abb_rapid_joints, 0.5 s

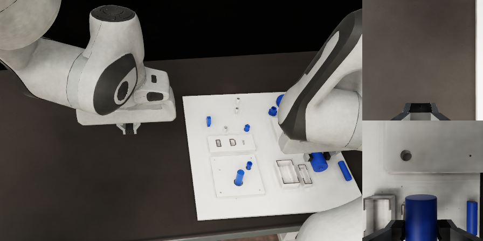R joints -10 7 -7 -164 4 170 26, 329 -364 67, -1 0 -100, -4 -100 0, 32. L joints -6 7 -18 -147 5 153 20, 409 56 129, 0 0 -100, -6 -100 0, 0. Camera -98 27 708, 66 -11 -74, -14 -99 2
T_ROB_R: MoveAbsJ [-10.3,6.5,-7.5,-164.0,4.1,169.6,25.6], vmax, fine, tool0;
T_ROB_R: g_MoveTo 32.2;
T_ROB_L: MoveAbsJ [-6.4,6.8,-18.4,-146.8,4.5,153.5,19.8], vmax, fine, tool0;
T_ROB_L: g_MoveTo 0.0;

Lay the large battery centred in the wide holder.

T_ROB_R: MoveAbsJ [-4.2,1.7,-5.7,-168.6,1.9,170.4,36.1], vmax, fine, tool0;
T_ROB_R: g_MoveTo 0.0;
